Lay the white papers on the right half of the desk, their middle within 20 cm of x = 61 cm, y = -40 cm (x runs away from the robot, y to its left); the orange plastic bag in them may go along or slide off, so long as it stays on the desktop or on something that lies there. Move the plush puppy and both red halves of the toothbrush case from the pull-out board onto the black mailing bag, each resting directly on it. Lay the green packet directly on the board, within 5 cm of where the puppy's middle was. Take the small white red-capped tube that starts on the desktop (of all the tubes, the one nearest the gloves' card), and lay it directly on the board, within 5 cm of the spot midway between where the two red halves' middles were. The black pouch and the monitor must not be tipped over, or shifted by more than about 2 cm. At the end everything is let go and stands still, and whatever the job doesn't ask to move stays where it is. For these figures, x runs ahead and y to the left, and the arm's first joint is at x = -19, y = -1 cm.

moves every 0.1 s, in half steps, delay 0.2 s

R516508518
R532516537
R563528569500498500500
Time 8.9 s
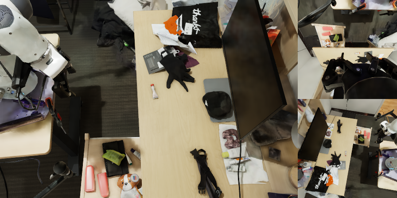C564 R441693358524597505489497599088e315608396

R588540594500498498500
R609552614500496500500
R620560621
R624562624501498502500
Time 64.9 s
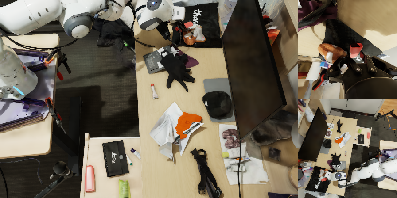C564 R558778506552579533446500584047e428689438

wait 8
R489476493
R479452486
R450436461500508502500
R449442458499508506500
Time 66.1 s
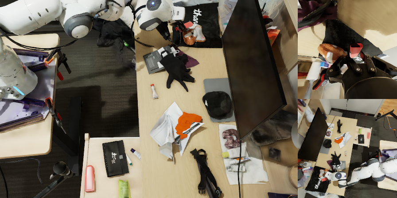C564 R558777506553578534446500584047e428685438

R422442433498516510500
R392460403497530512500
R367476372499542512500
R348488348497550514500
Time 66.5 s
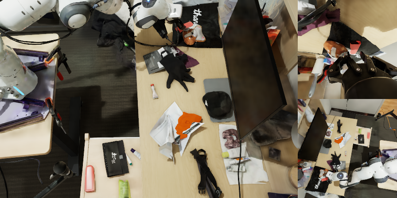C564 R551770499555578530451500587047e426668440

R339492336497554514500
R341488330497556512500
R344482327497558512500
R350480326500558510500
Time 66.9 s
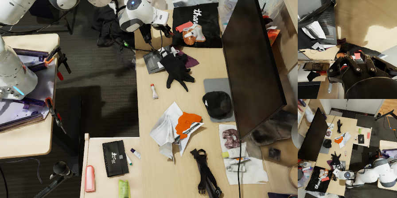C564 R534772483557580519469500595047e421653442

R358480328500558510500
R364480328500558508500
R370480327500558506500
R376480329502558507500
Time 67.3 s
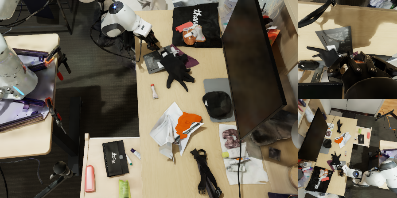C564 R513773457555583501497501600047e413640444

R382480330503558505500
R386480329505558505500
R389480328505558505500
R390482330505556505500
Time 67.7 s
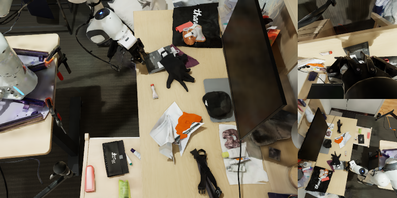C564 R497774434551585487522501598047e410634442

R393484329505558503500
R394484329505558503500
R394486331508558502500
R393486335508558502500
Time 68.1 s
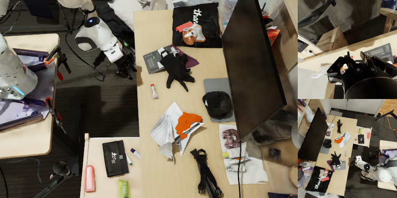C564 R482774409544587475546502589047e410629436

R394486337508558502500e504462427
R398486340508556502500e505466423
R401488343508554500500
R407490338508554500500
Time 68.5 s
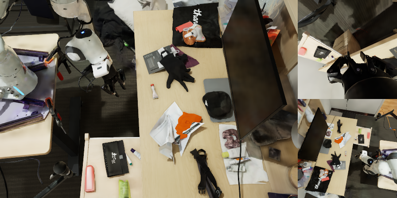C564 R469775388535588468565502576047e413627427

R408490333508556500500
R415492328508556500500
R419492329509556498500
R426494329509554498500
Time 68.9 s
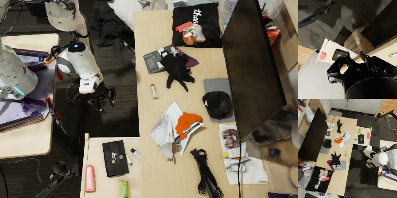C564 R456776364524589462582502558047e416625413

R427496329509554498500
R431500330510554500500
R437504332510554500500
R451518341511550499500
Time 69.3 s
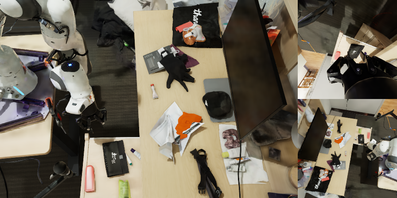C564 R444776336513590459594501534047e417625395

R459534350509546498500
R473554384507534498500
R483572413504524499500
R493566453502514500500
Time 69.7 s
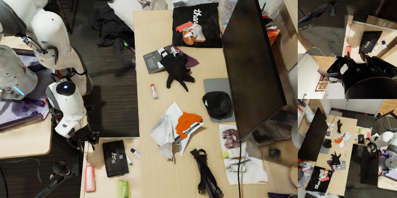C564 R438778317507592461599500517047e416626384

R500550477502510500500
R503530488500508500500
R504514491499508498500
R502506490499508498500
